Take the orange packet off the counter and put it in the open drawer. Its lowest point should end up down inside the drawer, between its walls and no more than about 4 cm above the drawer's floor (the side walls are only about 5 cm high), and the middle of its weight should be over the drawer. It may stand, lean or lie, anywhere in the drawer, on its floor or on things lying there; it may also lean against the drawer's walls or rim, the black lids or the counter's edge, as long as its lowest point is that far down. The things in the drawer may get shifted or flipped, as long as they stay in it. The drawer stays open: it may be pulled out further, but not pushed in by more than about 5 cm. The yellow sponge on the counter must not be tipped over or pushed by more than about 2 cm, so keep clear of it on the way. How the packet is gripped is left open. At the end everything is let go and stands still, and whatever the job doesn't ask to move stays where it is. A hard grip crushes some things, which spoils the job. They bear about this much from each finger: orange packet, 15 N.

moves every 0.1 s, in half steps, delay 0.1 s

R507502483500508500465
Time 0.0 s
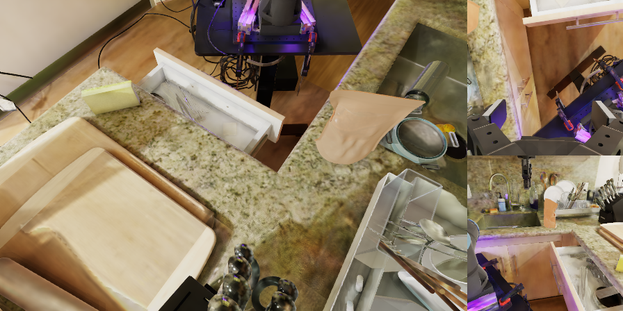C563 R539564388501600502427499568085

R513504467500514500465
R528508431502532502465
R539512398502546502490
R552516365504562502479
R562520340504572504494
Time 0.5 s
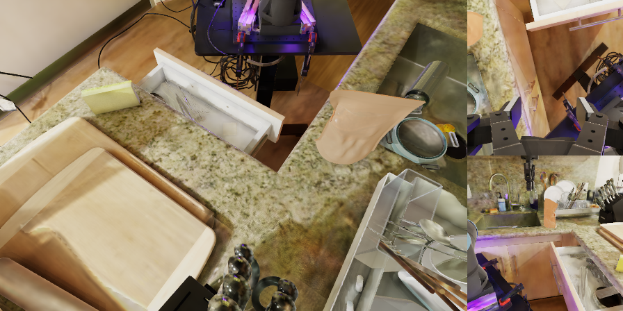C563 R542565379501600503437499578050

R570524323504580504500
R576526312504584504500
R577526308504586504500
R579528306504586504500
R574526319504582504500
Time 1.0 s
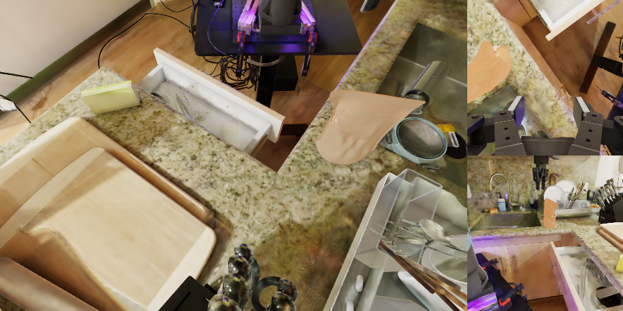C563 R552567352501600504476496597050

R571526329504578504500
R560522358504564502500
R548518385504552502500
R533514423502534502500
R522510454502522500500
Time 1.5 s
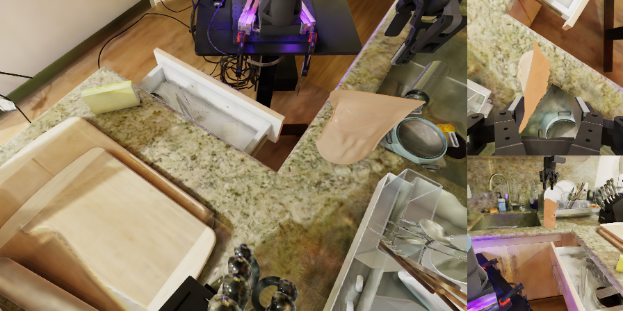C563 R561570329501600506510494599050

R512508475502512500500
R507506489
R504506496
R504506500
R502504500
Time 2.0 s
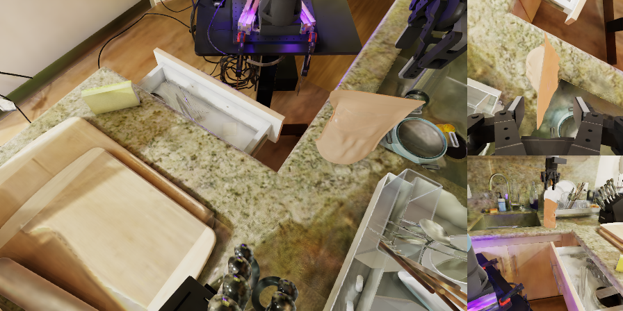C563 R563571326501600506516494599050

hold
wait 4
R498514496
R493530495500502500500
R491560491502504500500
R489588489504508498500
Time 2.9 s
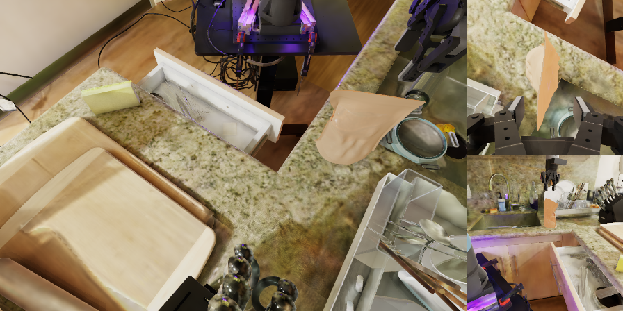C563 R563573326501600506516494599050

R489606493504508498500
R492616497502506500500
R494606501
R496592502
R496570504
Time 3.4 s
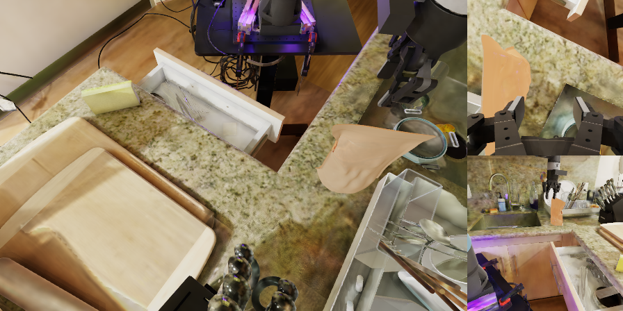C563 R562588325502600507518493598050

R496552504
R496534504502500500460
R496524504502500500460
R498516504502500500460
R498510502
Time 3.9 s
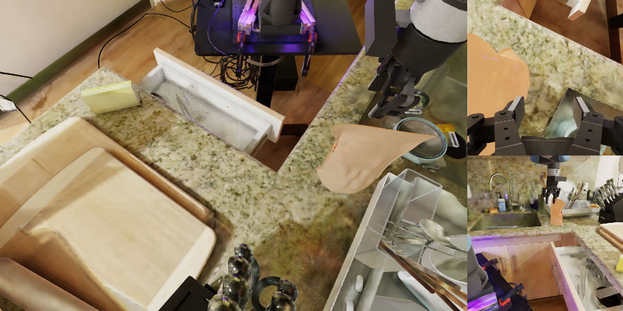C563 R562593325502600507518492598036

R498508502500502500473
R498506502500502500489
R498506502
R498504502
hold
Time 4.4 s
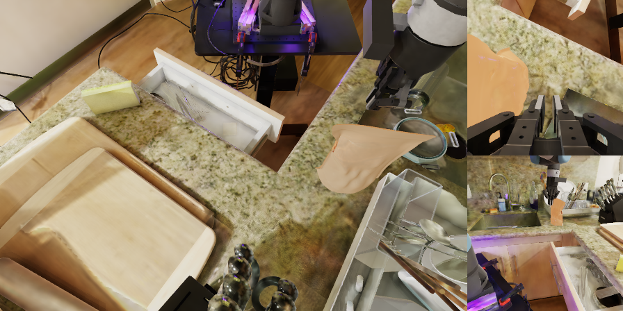C563 R562594325502600508519492598009

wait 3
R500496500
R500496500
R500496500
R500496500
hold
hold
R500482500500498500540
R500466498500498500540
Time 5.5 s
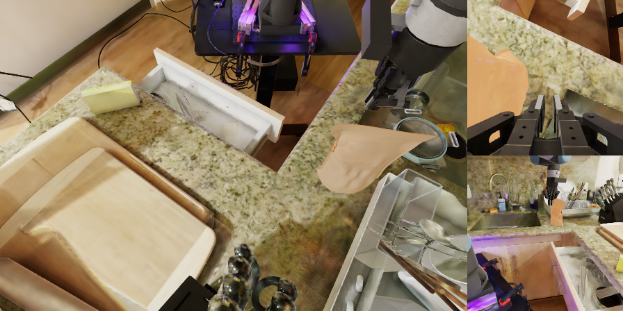C563 R561594325502600508519492598009

R499432494500498500540
R501402490500498500540
R505378465498498500527
R509364441498496500511
R512390413
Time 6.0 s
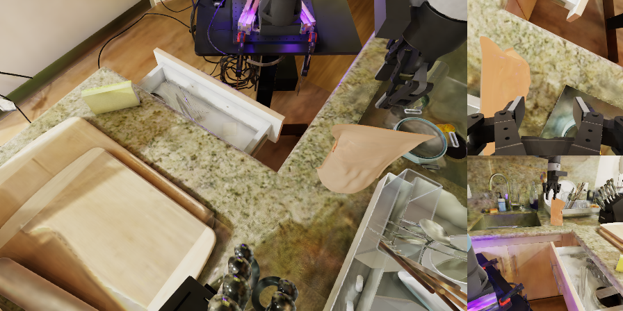C563 R562581323502600507518492598049

R516424392
R517458394
R515482404500496502500
R514496430
R510502455
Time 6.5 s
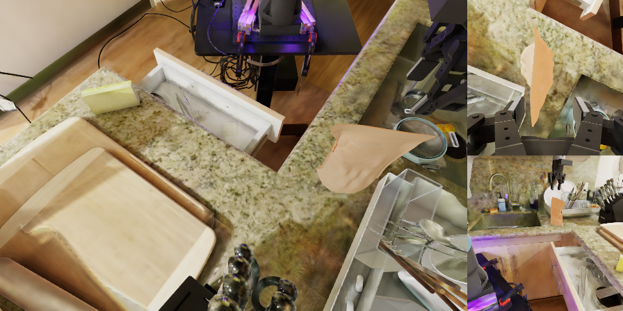C563 R563571309502600506517493598049

R508506473
R505508486
R503508492
R502508496
R502506498
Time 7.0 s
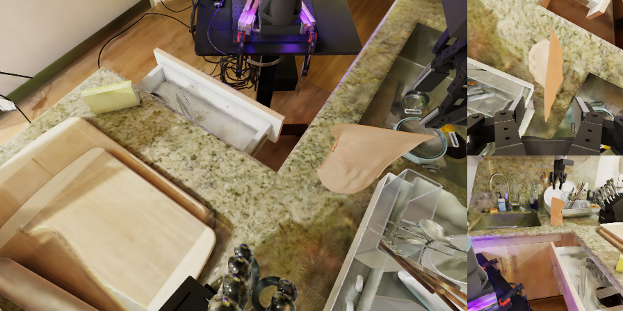C563 R564571306501600507516493598049

hold
hold
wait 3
R490512503
R482526506
R475554508
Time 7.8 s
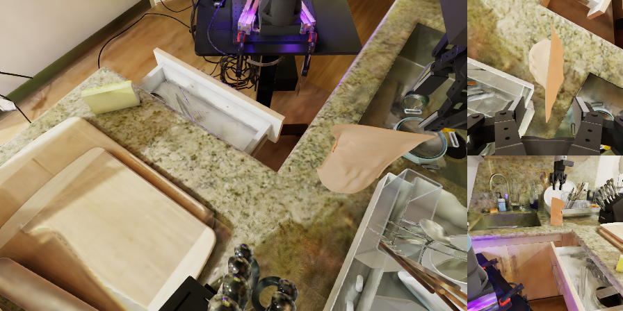C563 R564573305501600507516493598049

R467578511498502500500
R469594513
R475604512
R483594512
R489582509
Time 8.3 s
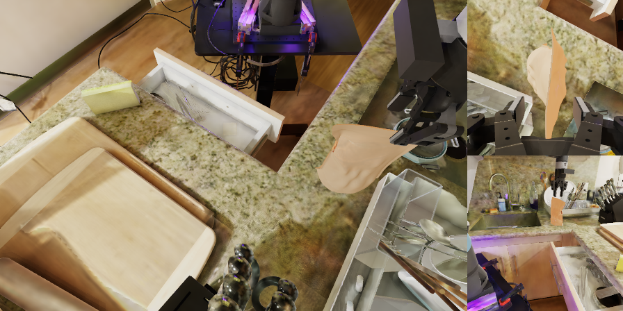C563 R560586307501600507517493598049

R493560507
R495542507
R496524504500500500460
R496514502500500500460
R496506502500500500460
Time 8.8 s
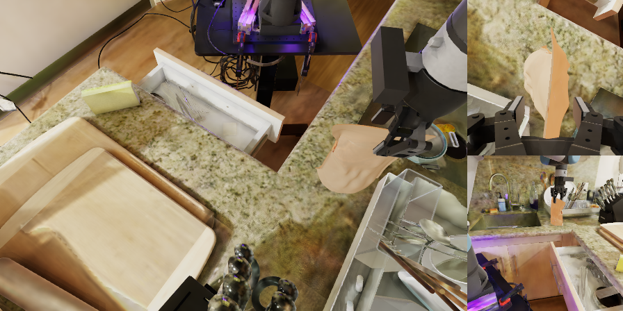C563 R560594307501600507517493598049

R496502502
R496502500500500500474
R496502500500500500489
hold
hold
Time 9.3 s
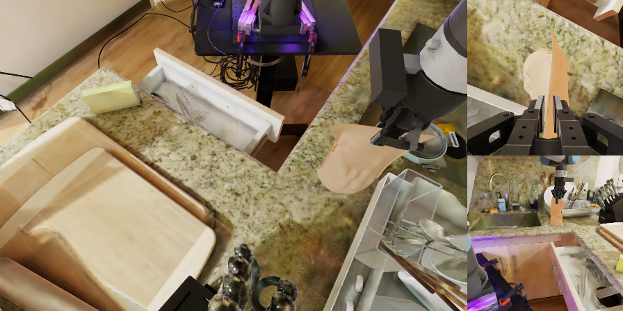C563 R559595307501600507517493598010

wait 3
R500484502
R500468502
R479446516
R460424528500502500500
R420428553498510500500
R386440576498518500500
R358458595498526500500
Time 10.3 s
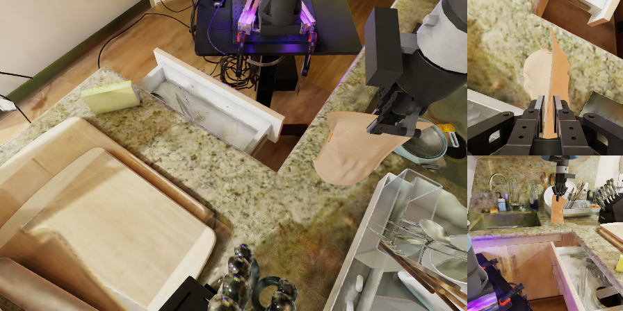C563 R553587312501600507519493598010

R343474608498530500500
R334484615498532500500
R330490620498532500500
R330494620498532500500
R328494622498532500500
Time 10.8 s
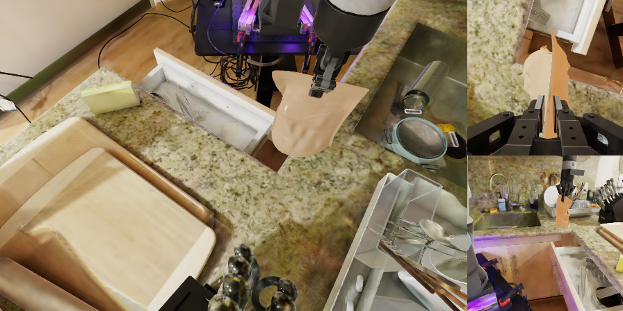C563 R529585328502600506534493594010

R328496622500532500500
R328496622500532500500
R341500613500530500500
R355504603500528500500
R389518580498520500500
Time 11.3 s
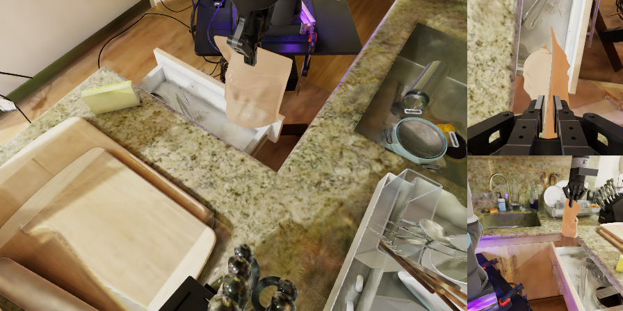C563 R503585346504600506549493587010

R417530560498514500500
R449526539498508500500
R470518521
R485510511
R494502505
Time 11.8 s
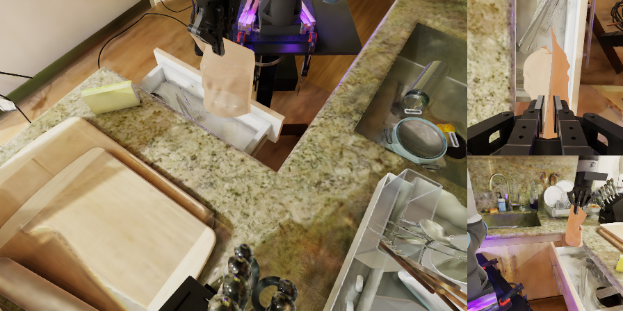C563 R493589353504600505554493584010

hold
hold
hold
hold
hold
hold
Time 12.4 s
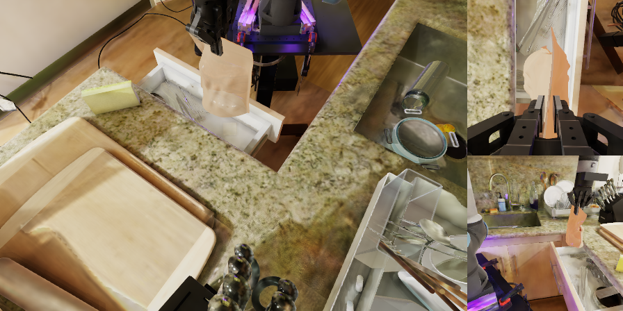C563 R493588353504600505554494584010

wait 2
R498516500
R498532498
R498564498500502500500
R496594498
R498624498
R498644500
R498648500
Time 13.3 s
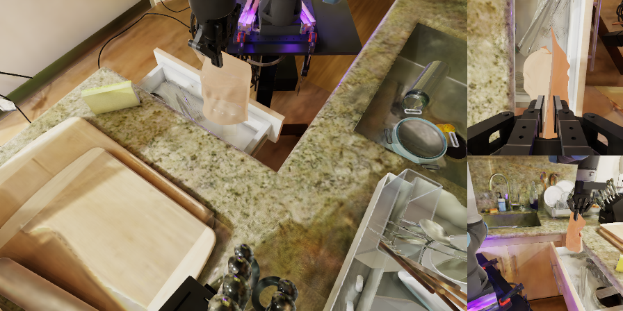C563 R492600353504600504555494584010

R500648502
R500630502
R500612502
R500588502
R500568502
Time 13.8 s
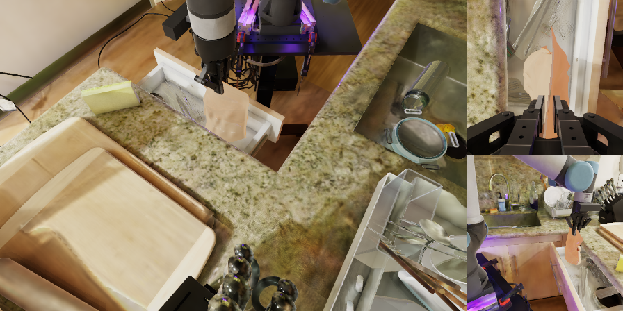C563 R492619353504600504555495584010

R500550502
R500538502
R500526502
R500518502
R500512502
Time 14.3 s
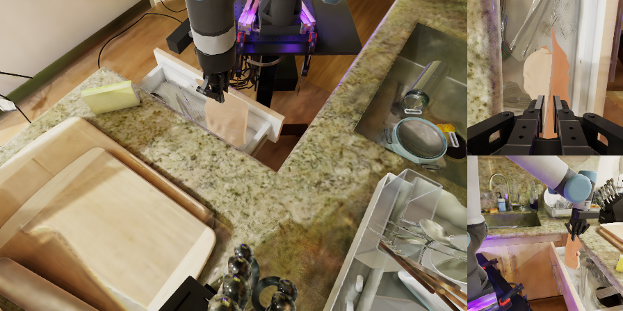C563 R492624353504600504555495584010

R500510502
R500508500
R500506500
hold
hold
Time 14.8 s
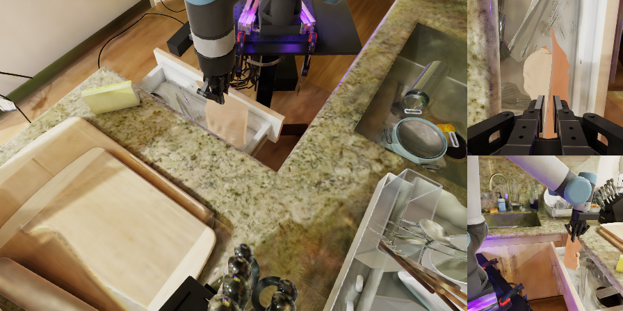C563 R492625353504600505555494583010

hold
hold
R500496500500502500540
R500496500500502500540
R500480500500500500540
R500466500500500500540
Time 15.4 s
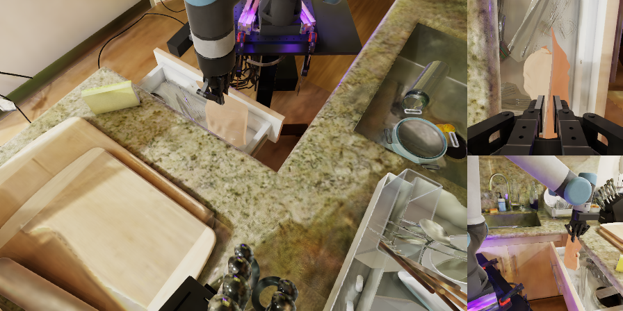C563 R492625353504600505555494583023

R500430500500500500527
R498396498500500502511
R498376498
R498368498
R498384498
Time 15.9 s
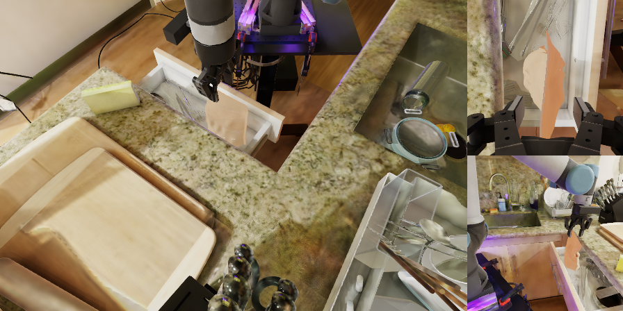C563 R492615353505600506556492583050

R500406498
R500432498
R500454498
R500470496
R500478496
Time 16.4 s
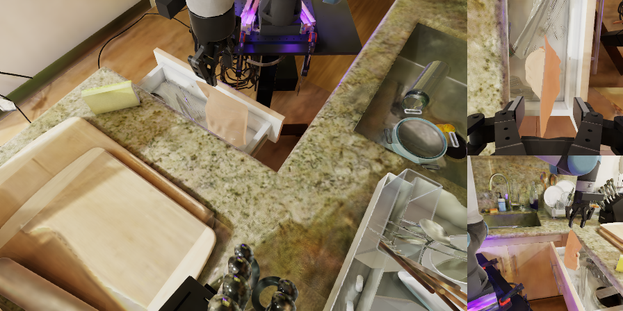C563 R492605353504600506556492583050

R500482496
R500486498
R500490498
R502494500
hold
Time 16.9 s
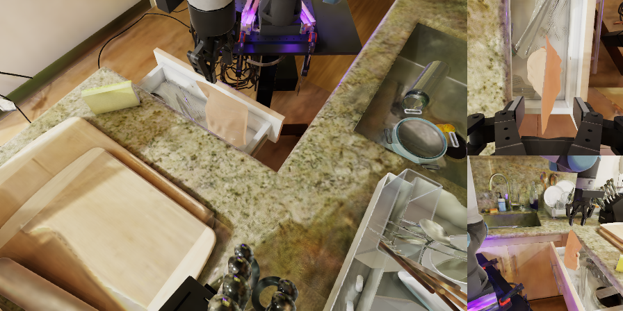C563 R492603353504600505555494583050

hold
hold
R500504500
R500504500
R500504500
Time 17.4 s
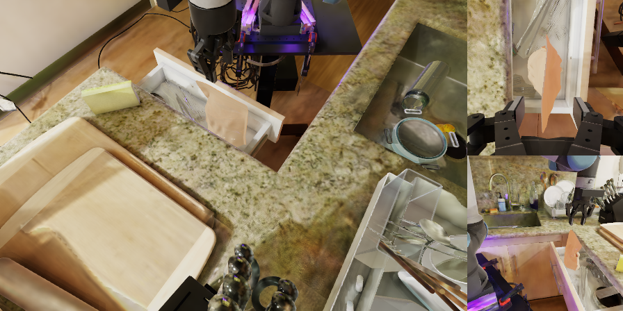C563 R492602353503600505555494583050

R500504500
R500504500
R500504500
R500504500
hold
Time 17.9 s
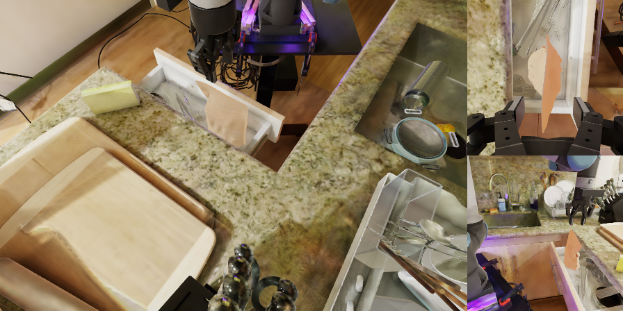C563 R492602353503600505555494583050

hold
hold
hold
hold
hold
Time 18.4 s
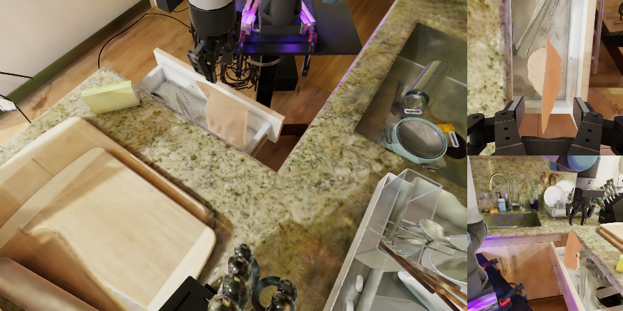C563 R492603353503600505555494583050

done
